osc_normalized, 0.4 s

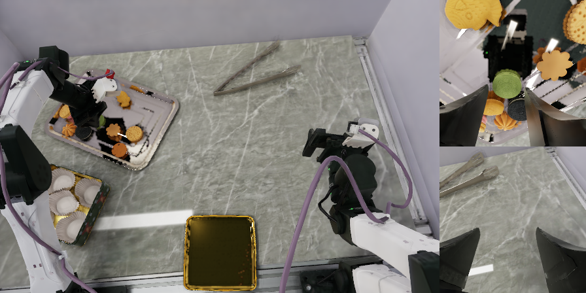R 344 -317 118, 97 -16 -18, -18 -98 -8, 83. L 502 321 29, 15 -35 -93, -94 -35 -2, 56. Camera 47 -30 790, 39 -1 -92, -7 -100 -2

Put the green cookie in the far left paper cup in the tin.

[0.000, 0.000, 0.000, 0.000, 0.000, 0.000, -1.00, -0.001, -0.001, -0.036, -0.002, 0.020, 0.000, -0.33]
